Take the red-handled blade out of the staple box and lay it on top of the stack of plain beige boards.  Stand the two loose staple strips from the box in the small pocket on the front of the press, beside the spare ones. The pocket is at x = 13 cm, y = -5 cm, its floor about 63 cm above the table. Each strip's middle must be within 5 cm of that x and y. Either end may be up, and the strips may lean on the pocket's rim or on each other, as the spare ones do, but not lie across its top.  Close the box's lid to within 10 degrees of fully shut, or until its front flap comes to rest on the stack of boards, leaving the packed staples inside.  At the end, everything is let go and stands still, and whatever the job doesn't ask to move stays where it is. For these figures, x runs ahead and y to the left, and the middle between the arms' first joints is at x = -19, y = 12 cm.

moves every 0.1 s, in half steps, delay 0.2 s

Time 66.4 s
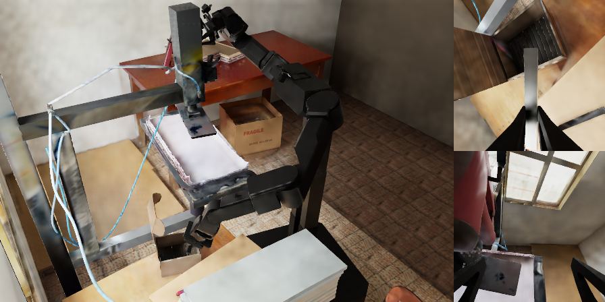C535 R459647664414539468456474586099e510662747 L464783507461586533588545488013e545699496

L466332522506516530490
L474332535503520531490
L480334542501522532490
L491334554499526532490
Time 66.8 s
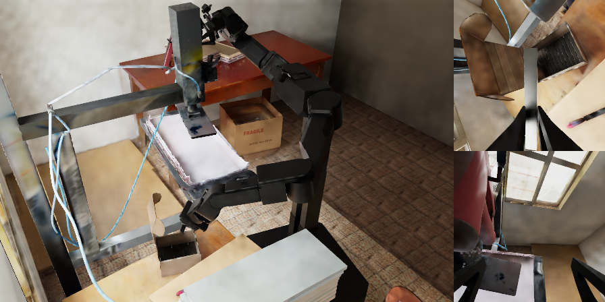C535 R459647664414539468456474586099e510662747 L460758510451576542579559486013e553689492

L493336559495528532490
L500338570490530533490
L505340572486532533490
L513348575483532534490
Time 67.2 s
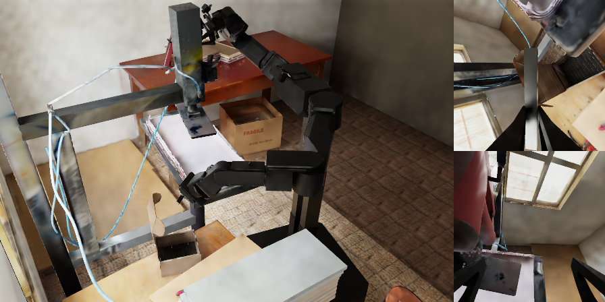C535 R459647664414539468456474586099e510662747 L459732520447567551566571475013e558681490

L514352578481530534490e522460499
L520364580479530533490
L521368582481530535490
L522376580476528536490
